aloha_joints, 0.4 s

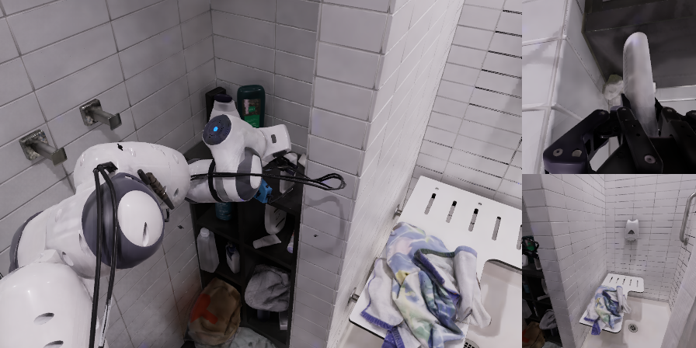R joints 27 45 -48 -97 14 170 30, 793 -237 221, 53 -48 -70, 68 73 1, 25. Camera -93 -169 915, 78 1 -63, 1 -100 0
[0.470, 0.785, -0.846, -1.692, 0.239, 2.958, 0.522, 0.28]

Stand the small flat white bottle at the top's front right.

[0.419, 0.850, -0.818, -1.605, 0.245, 2.939, 0.531, 0.00]
